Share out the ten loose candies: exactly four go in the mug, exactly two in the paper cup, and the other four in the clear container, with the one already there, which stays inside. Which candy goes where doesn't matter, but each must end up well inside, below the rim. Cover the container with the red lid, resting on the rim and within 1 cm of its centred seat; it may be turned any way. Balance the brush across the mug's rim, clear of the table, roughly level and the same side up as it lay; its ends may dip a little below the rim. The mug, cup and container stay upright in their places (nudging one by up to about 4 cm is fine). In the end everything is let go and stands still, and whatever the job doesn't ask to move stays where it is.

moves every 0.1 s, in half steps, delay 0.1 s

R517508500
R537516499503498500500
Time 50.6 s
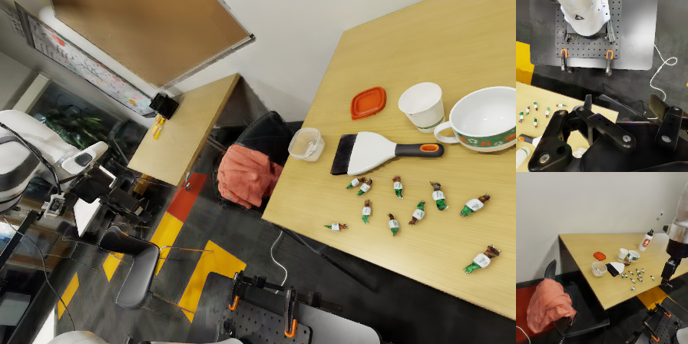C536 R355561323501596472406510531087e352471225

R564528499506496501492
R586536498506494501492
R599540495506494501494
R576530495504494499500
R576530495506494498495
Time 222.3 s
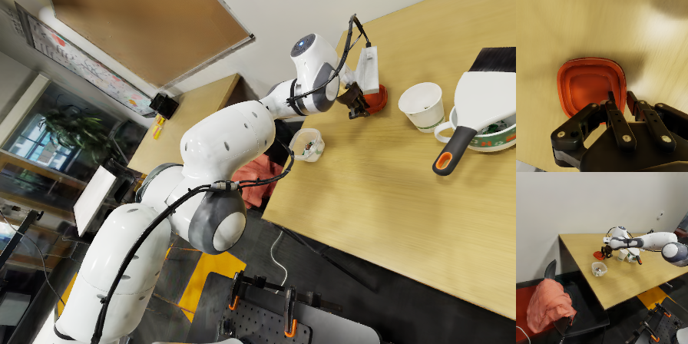C536 R480658416506598517468518407024e415552310

R432380466498512501490
R410376450497514502490
R397392437494512502490
R392410426494512502490
R403428425494510502490
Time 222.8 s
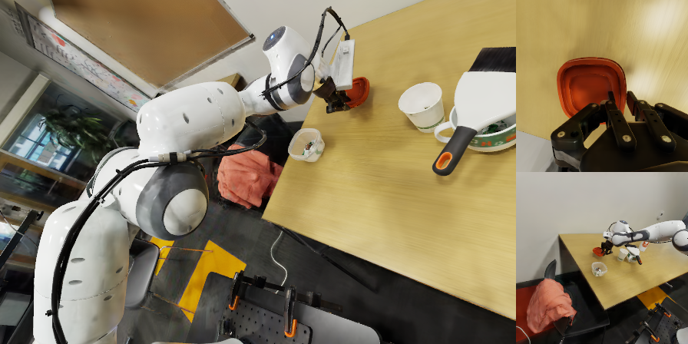C536 R471644418507598519460520410024e415534309

R403438425494508499490
R402442426494508499490
R408446434496508498490
R403448435496508498490
R402448436496508495490
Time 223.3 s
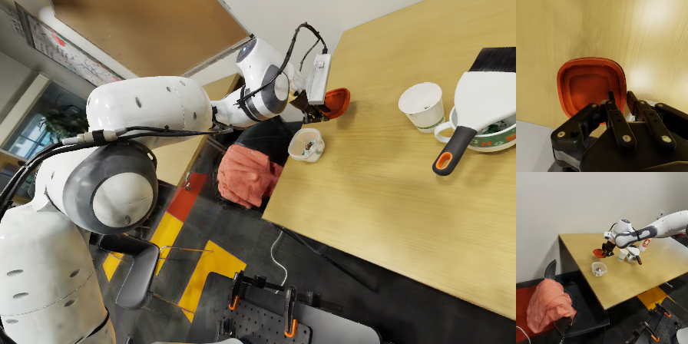C536 R454636411506598517452518414024e410515305

R409452439496508495490
R406454438496508495490
R403456438496508495490
R411460439498506497490
R415466441499506496490
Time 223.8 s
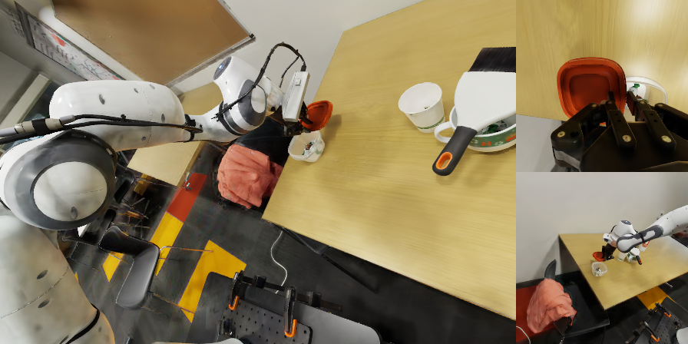C536 R439634406507599515447517417024e404505304

R426470445499506496490
R436472448499504496490
R444474452499502496490
R453474458499502496490
R464472462
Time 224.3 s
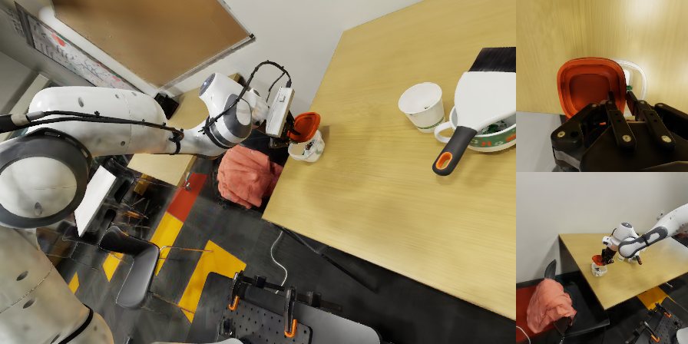C536 R427633402508599515442517420024e398499303

R471476464
R475478466
R476482468499498496490
R476484471
R474486472499500496490
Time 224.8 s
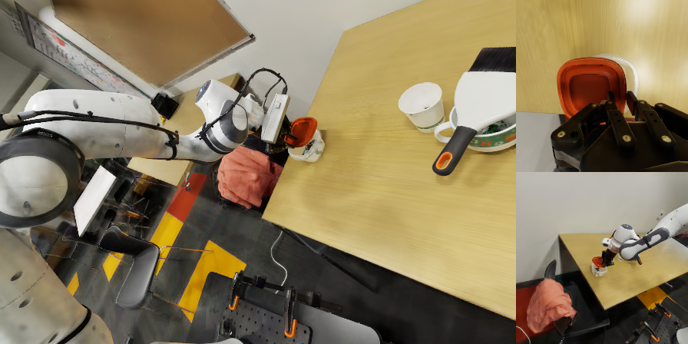C536 R423634399508599514441516421024e396497303

R475482474
R479480476
R485476476
R489474478
R490474477
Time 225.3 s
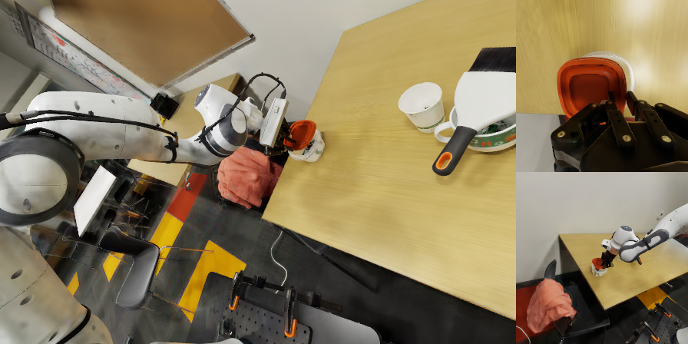C536 R421635399509599514439516422024e395497303

R490474477
R489476478
R491482482
R493490488
R495498494
